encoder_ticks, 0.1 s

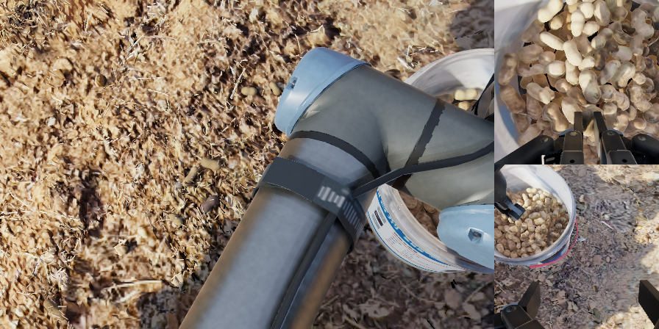R joints -72 -55 -112 -77 81 14, 378 -338 453, 47 -1 -88, 1 -100 2, 88. L joints -117 -121 -71 -79 90 5, 559 -164 230, 1 0 -100, -55 -83 0, 12. Camera 369 57 953, 26 4 -97, 1 -100 -4
1230,1424,778,1175,2974,2207,88,712,676,1245,1155,3073,2104,12

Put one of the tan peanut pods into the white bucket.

1230,1424,778,1175,2974,2207,88,715,684,1251,1140,3073,2108,29
